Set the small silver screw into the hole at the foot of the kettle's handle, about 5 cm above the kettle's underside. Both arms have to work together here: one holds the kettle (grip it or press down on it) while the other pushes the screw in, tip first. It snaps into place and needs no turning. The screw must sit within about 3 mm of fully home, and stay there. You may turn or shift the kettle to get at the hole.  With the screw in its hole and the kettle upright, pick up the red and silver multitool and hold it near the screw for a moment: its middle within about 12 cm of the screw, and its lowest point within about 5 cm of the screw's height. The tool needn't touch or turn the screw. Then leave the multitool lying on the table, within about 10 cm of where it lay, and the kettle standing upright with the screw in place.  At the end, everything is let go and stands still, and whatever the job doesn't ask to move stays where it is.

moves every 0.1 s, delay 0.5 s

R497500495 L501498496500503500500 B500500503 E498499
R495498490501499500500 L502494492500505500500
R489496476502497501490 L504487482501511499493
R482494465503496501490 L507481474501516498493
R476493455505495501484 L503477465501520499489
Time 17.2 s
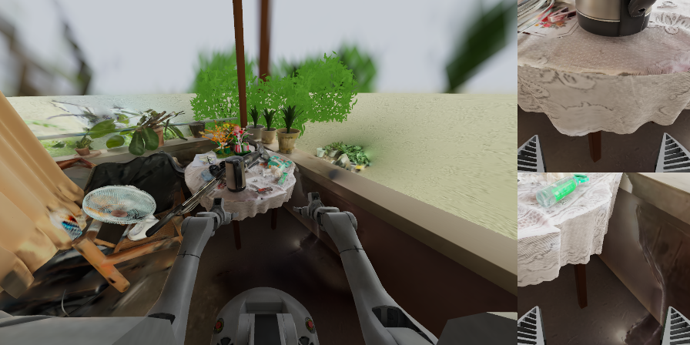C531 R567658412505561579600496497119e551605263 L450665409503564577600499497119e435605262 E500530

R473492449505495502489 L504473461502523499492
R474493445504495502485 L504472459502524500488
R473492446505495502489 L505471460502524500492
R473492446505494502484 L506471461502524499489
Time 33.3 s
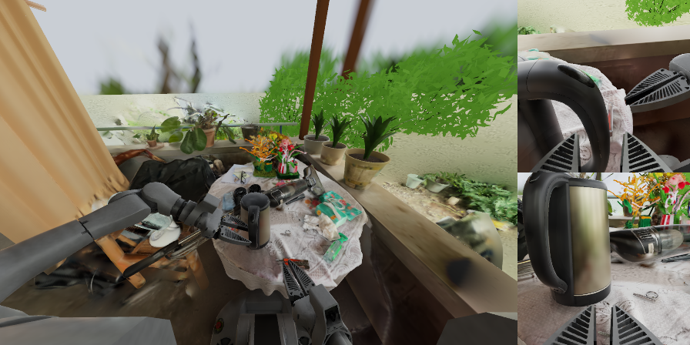C530 R521632319472528592596500530015e564562171 L490617334587550495495500400044e381552263 E500530

L504504500
L503503500
L501502500e500496504
Le500495504
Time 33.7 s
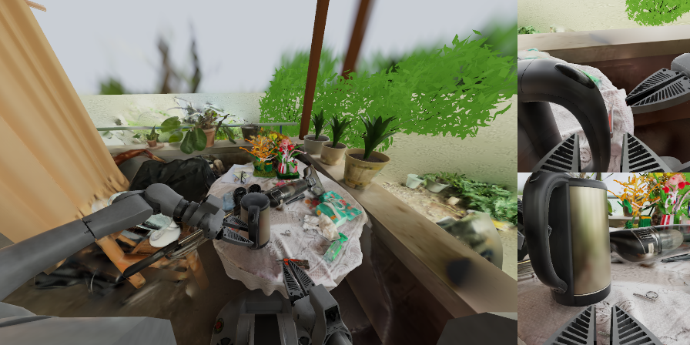C530 R521632319472528592596500530015e564562171 L492617334587549495495500400044e381552264 E500530

L500498502500500500494
L501498501500500500494
L500499500500500500488
L500499500500500500488
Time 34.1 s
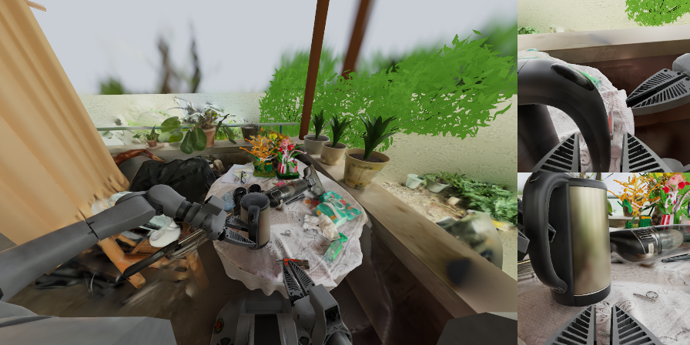C530 R521632319472528592596500530015e564562171 L494619334587550495495500400044e382553264 E500530

L500500500500500500488
L500500499500500500488
L500500499500500500488
L500500500500500500494
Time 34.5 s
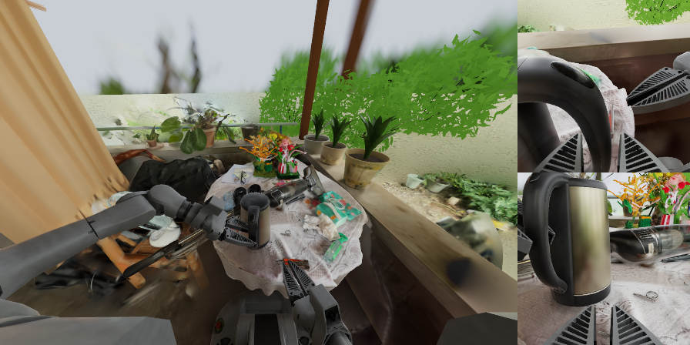C530 R521632319472528592596500530015e564562171 L494619334586550496495500400035e381552265 E500530

L500500500500500499494
L500500500500500499494
L500500500500500500504
hold
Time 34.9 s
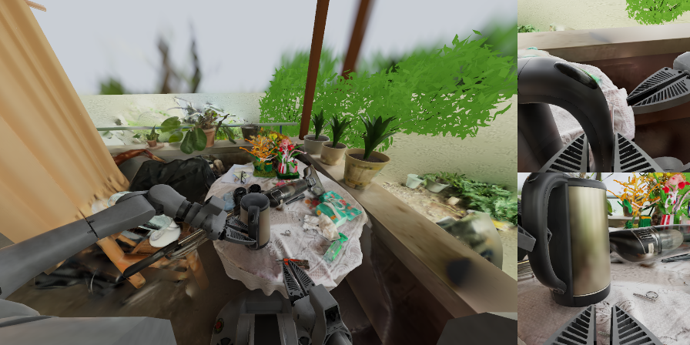C530 R521632319472528592596500530015e564562171 L494619334586550496495500400025e381552265 E500530

hold
R505498502499499498500
R511497505498498495500
R523495512494497489500
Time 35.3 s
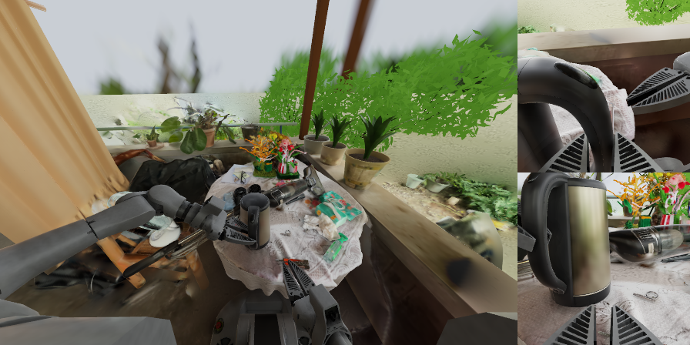C530 R521632319472528592596500530015e564562171 L494619334587550496495500400025e381552265 E500530

R531493517491495485500
R532490523491491478500
R529489528492487473500
R524487532494485471500
R520487533496484471500
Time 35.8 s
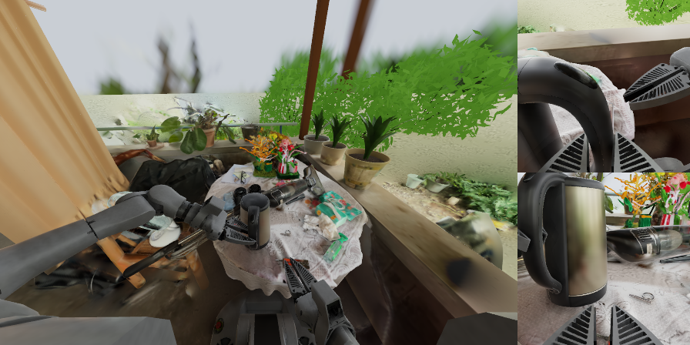C530 R526631322472534590595494532015e567564172 L494619334587550496495500400025e381552265 E500530

R516488533497481473500
R514489534498479473500
R514491534499478473500
R515491535499478473500e556486595
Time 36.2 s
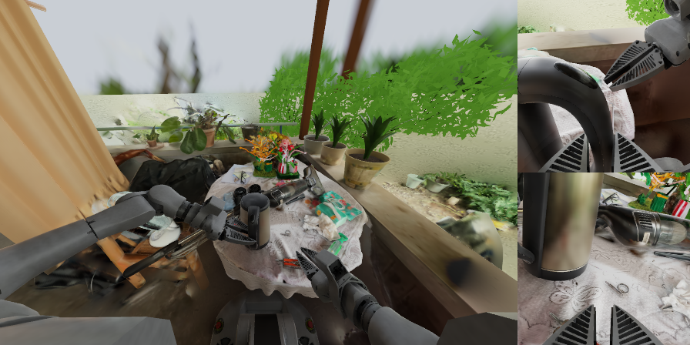C530 R538629331474556579580467550015e581572184 L494619334587550496495500400025e381552265 E500530

R515494534499477474500e544475583
R515492536500476476500
R511496532499475477500
R510498531499474477500
